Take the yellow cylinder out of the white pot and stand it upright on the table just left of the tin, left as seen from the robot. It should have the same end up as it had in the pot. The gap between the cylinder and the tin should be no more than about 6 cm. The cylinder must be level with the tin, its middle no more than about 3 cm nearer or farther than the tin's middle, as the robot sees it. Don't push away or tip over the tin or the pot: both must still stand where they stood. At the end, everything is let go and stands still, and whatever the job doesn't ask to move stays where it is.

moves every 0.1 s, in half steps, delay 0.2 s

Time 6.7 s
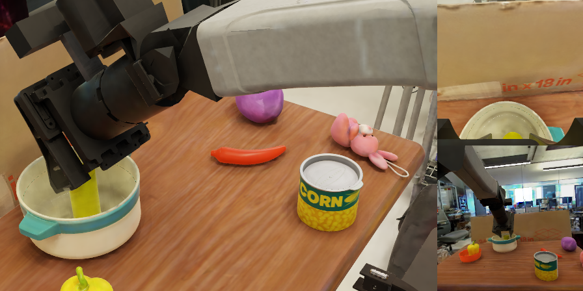C535 R463613392438564545559501581050

R503536505
R504534504
R504524503
R501506502
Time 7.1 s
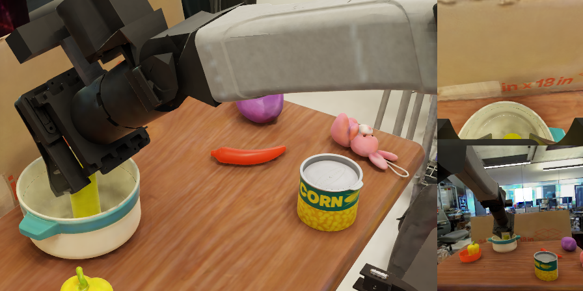C535 R463615392438564545559501580050

R498494501
R498492501
R498492501
R498494501
R498494501
R498492501
R498494501
R498494501
R500494500
hold
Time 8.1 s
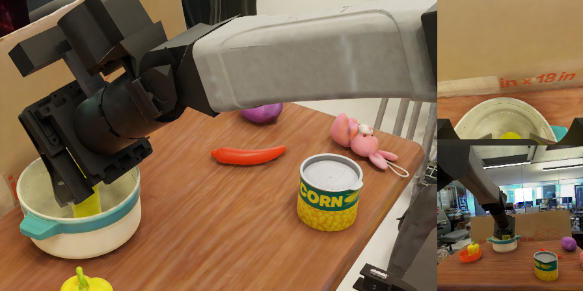C535 R463618393439565545559500580050

hold
hold
R501500497499500498460
R502500499499500498460
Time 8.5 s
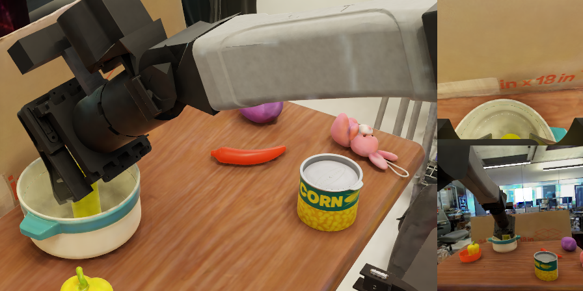C535 R463617393439565545559500581050

R502500499499500498464
R502502499499500498474
R502502499499500498475
R500502500500500500475
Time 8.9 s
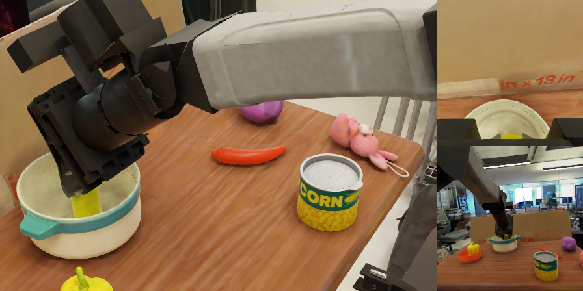C535 R463617393439565545559500581026

R502474499
R503448496
R506408495
R508372494
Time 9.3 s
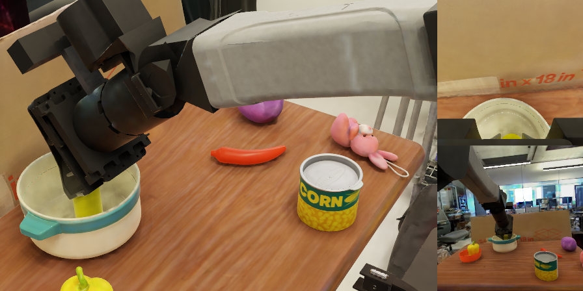C535 R464617393439566544559500581026

R520348490
R534338483
R563364475501504502490
R585386473502508504490
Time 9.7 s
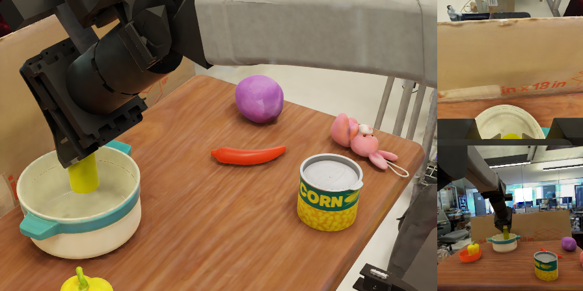C535 R464605392440567544559500581026

R590412475502510504490
R591438481503510505490
R583456487506512508490
R580468486507512510490
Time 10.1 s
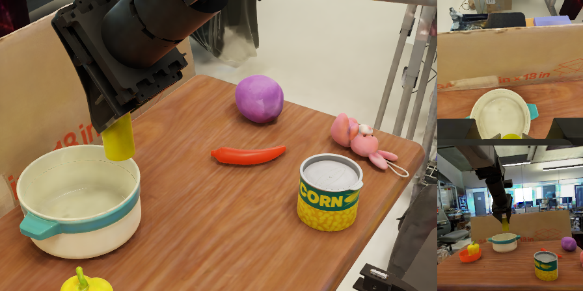C535 R477592388443569544561500579026

R577460488508512512490
R575448494513512516490
R572440495515512517490
R573442495515514517490
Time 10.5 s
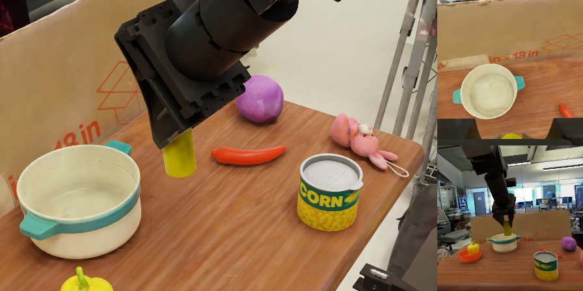C535 R490595384447572544564500577026

R575446494514514515490
R574456492512512514490
R568480493511512513490
R555496495511510513490
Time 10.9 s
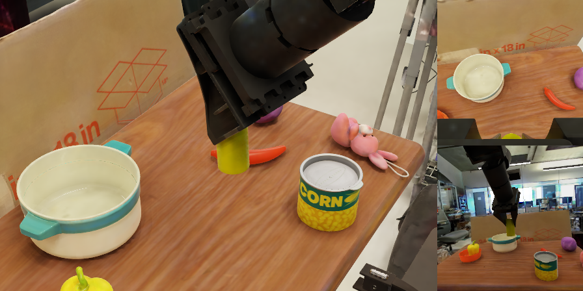C535 R503592381448570548568500573026

R542508495510508511490
R530506496510506511490
R517490503511504513490
R507484505513504513490
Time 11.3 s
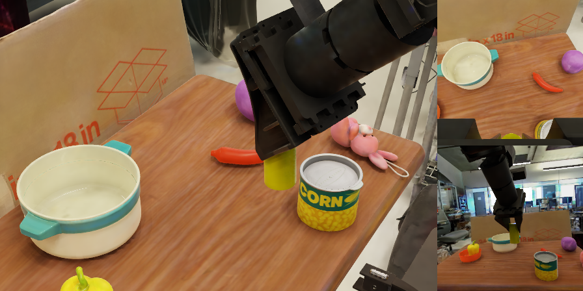C535 R514597379451571550571500570026

R499480507513502513490
R498484505513502513490
R500488504511502513490
R499490503510502511490
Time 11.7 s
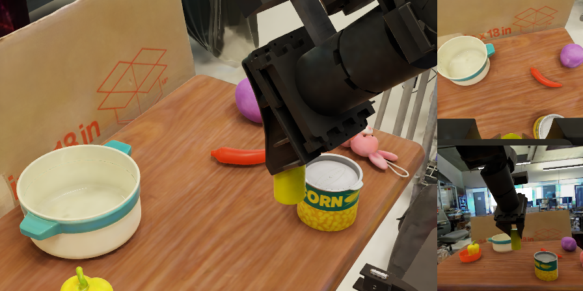C535 R515599379450570551572500569026

R499492503510502511490
R500492504509502509490
R501492502509502509490
R501490502508502507490
